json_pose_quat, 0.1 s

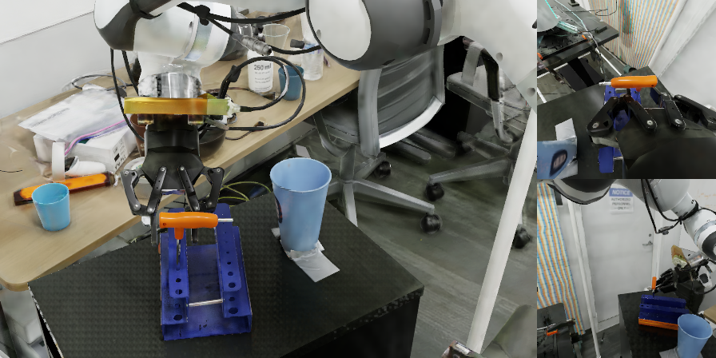R 567 70 133, -58 53 -62, 65 76 5, 48. Camera 1 507 727, 55 -60 -58, -74 -67 0
{"arm": {"position": [0.567, 0.070, 0.133], "rotation": [0.403, -0.299, -0.848, -0.173], "gripper": 0.048}}

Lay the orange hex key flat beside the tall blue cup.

{"arm": {"position": [0.559, 0.070, 0.133], "rotation": [0.390, -0.292, -0.855, -0.177], "gripper": 0.045}}
